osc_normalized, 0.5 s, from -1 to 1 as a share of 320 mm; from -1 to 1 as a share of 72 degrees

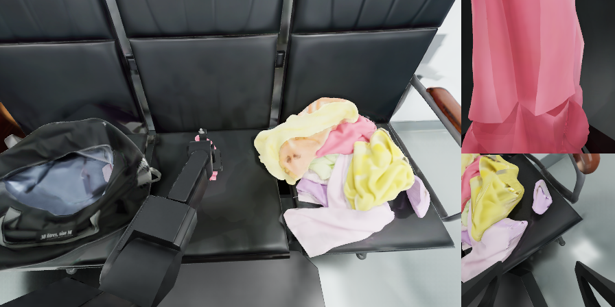R 218 -503 234, 65 -20 -73, -48 -85 -20, 82. L 554 111 38, 20 2 -98, 9 -100 0, 62. Base. Camera 219 24 695, 51 0 -86, 0 -100 0

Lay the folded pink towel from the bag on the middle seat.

[0.000, 0.000, 0.000, 0.000, 0.000, 0.000, -0.67, -0.011, -0.034, -0.044, -0.017, 0.011, 0.004, 0.55, 0.000, 0.000, 0.000]
